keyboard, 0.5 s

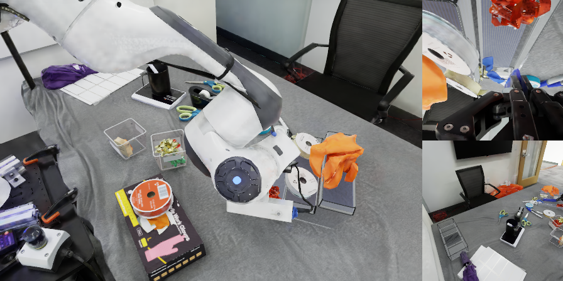R 128 535 503, 30 65 70, -95 11 30, 6. Camera 631, -3 67 74, 100 4 0

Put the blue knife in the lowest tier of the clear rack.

> d1 s1 x6
